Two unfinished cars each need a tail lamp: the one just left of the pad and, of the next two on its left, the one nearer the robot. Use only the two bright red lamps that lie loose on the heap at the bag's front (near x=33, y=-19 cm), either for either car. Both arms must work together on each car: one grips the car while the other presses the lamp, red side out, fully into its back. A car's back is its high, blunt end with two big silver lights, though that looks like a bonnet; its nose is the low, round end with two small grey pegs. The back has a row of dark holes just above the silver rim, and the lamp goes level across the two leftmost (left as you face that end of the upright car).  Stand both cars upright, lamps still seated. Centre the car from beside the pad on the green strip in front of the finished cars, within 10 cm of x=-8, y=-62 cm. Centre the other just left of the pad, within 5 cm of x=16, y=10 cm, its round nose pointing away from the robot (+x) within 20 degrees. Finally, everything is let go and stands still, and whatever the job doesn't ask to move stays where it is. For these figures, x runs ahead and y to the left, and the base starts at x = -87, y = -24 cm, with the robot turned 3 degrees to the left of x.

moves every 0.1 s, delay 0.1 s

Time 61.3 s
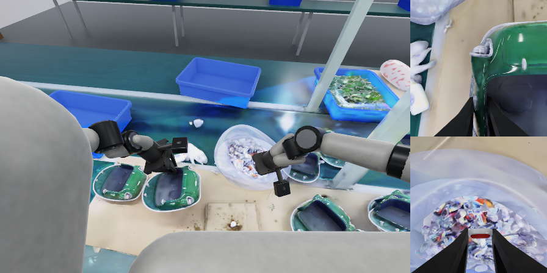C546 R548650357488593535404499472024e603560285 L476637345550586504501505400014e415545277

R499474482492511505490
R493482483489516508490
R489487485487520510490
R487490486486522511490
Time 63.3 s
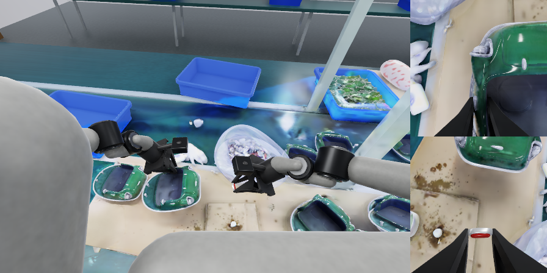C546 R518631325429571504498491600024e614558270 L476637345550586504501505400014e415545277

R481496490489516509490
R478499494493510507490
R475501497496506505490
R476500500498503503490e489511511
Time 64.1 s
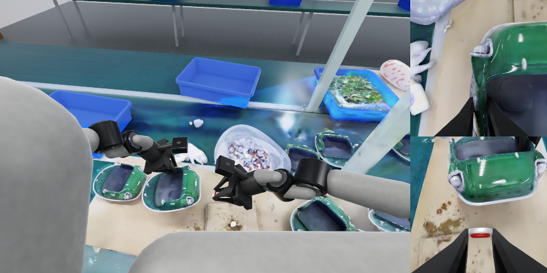C546 R506633322424565508515504599024e609566272 L476637345550586504501505400014e415545277

R499497502
R499497502
R499497502
R500497501
R500498501
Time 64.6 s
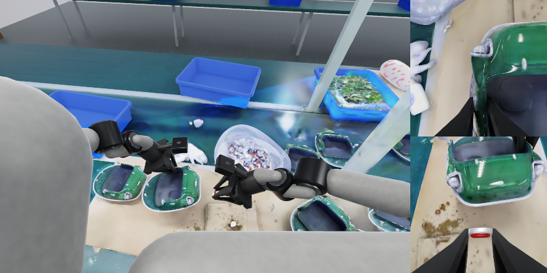C546 R506632322424565509515503599024e609566272 L476637345550586504501505400014e415545277

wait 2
R498499498499502502490
R497500496499504504490
R495501496499503503490
R493502497
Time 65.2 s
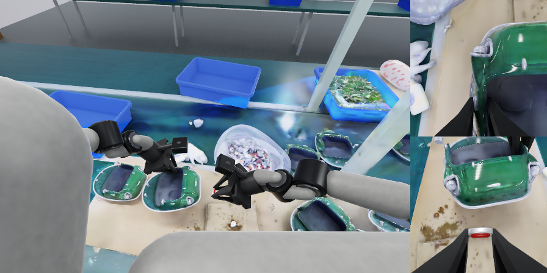C546 R505632322423563511518504598024e609567272 L476637345550586504501505400014e415545277

R492501500
R491502500
R493503499
R492504499e495502506
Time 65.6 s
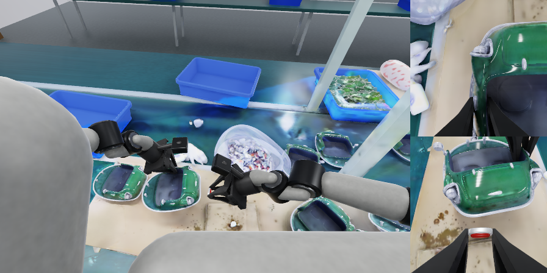C546 R502632323422562512519505598024e608569272 L476637345550586504500505400014e415545277

R495503498e496500505
R497499499
R499497501
R499497501
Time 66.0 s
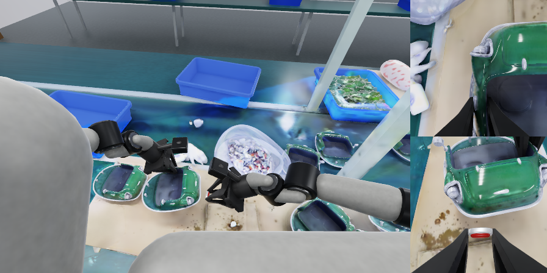C546 R501635322423563511519506598024e607570274 L476637345550586504500505400014e415545277

R499497501
R499498500
R499498500
R499498501
R499498501
R499498500
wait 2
R498498501
R496497502
R494498502
R494500502
R495502502
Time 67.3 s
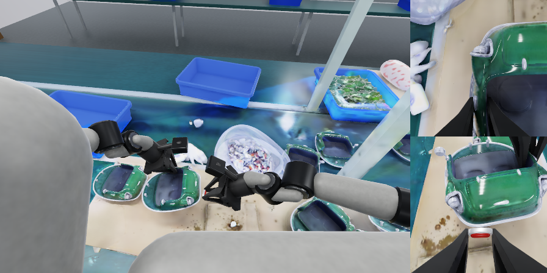C546 R498633322422561511518505598024e606571274 L476637345550586504500505400014e415545277

R496504502
R497505501
R497506500
R497507500
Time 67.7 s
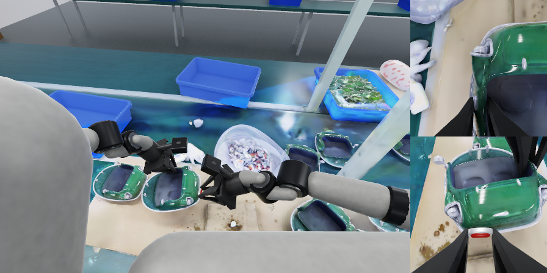C546 R495633323421561511518505598024e604573275 L476637345550586504501505400014e415545277

R497507500
R496505500
R496505500
R499505500
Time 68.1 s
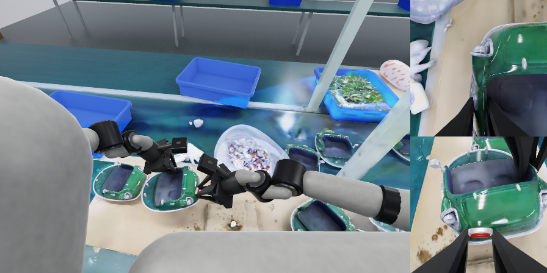C546 R494634324421561511519506598024e603574276 L476637345550587504501505400014e415545277

R501505499
R501504499 L502499499
R501504499 L501498500
R501504499 L501498500
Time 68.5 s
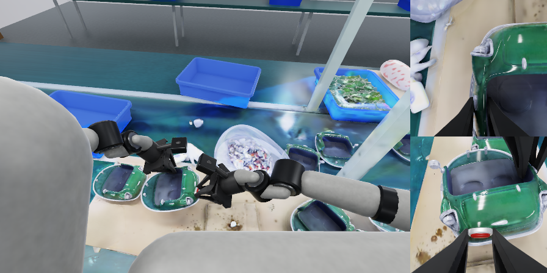C546 R493634324422561512519505598024e602575277 L476637345550587504501505400014e415545277

R501503498 L501499499
R501502498
R501502498 L501499499
R501501498 L501499499
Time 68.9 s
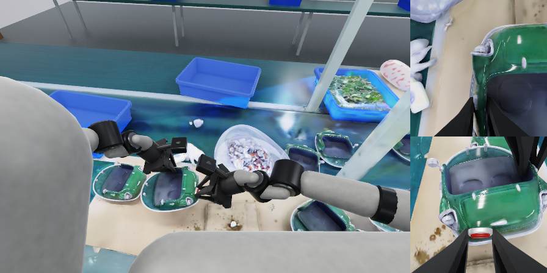C546 R494634324422562512519505598024e602575277 L476637345550587504501505400014e415545277

hold
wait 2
R504499498
R508497498
R513497497
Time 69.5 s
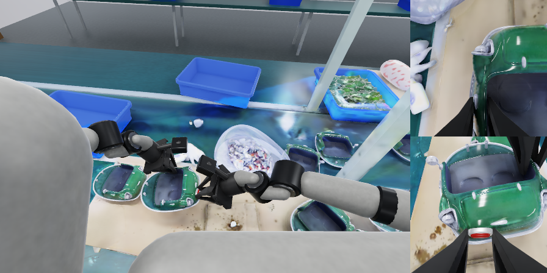C546 R495635324423562512519505598024e602575276 L476637345550586504500505400014e415545277

R515496497 L497501501
R519500497 L496501502
R523503496 L497500502
R516498497 L498499502
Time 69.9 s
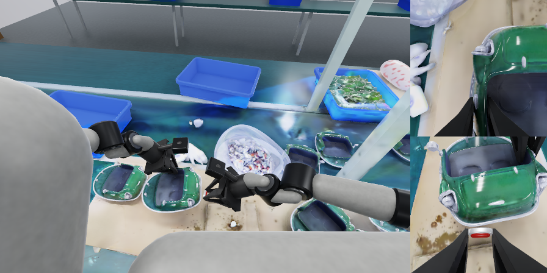C546 R502636322424563513520504598024e606571274 L477637344551586504500504400014e415545277

R510494498 L498499502
R503493500 L499499501
R500494500
R498494501
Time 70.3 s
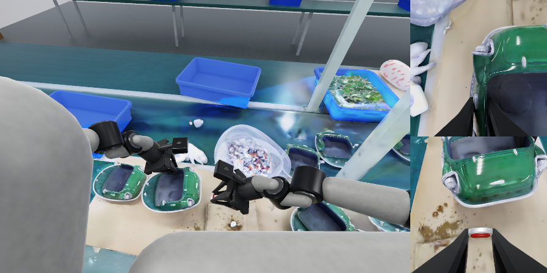C546 R505636321424564513520504598024e608568272 L477637344551586504500504400014e415545277

R499494501
R499494501
R498494501
R499495502
R500496502
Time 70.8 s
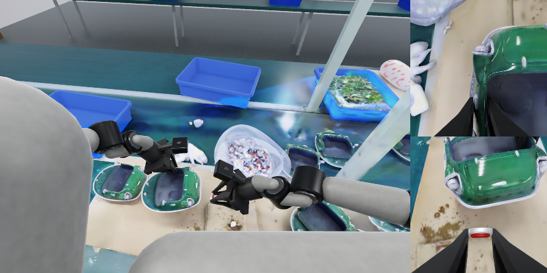C546 R504636321423563512519505598024e609568272 L477637345551586504500504400014e415545277

R500497501
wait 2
R498500500
R496501500
R494502501
